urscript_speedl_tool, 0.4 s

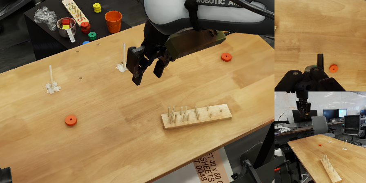R 22 661 610, -22 97 -9, -78 -23 -58, 56. Camera 1003, 0 76 65, 100 0 0

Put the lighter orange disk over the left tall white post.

speedl(in_tool([-0.073, 0.013, 0.097, 0.06, -0.15, -0.11]), a=5)
rq_move(85)
